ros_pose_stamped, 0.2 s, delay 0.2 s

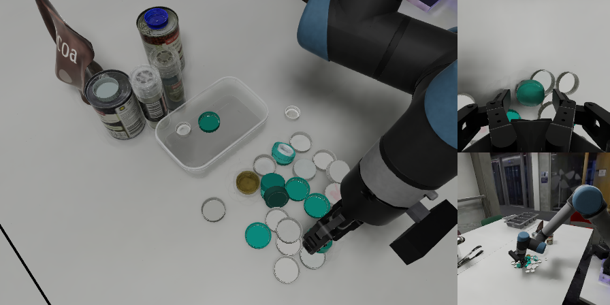R 620 300 38, 30 -4 -95, 94 -13 30, 55. Camera 808 298 547, -30 -34 -89, -74 67 -1
pose: {position: {x: 0.6197, y: 0.2998, z: 0.0382}, orientation: {x: 0.745, y: 0.650, z: 0.100, w: 0.114}}
gripper: {position: 0.0551}

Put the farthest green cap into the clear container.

pose: {position: {x: 0.6221, y: 0.2996, z: 0.0275}, orientation: {x: 0.744, y: 0.650, z: 0.100, w: 0.114}}
gripper: {position: 0.0552}
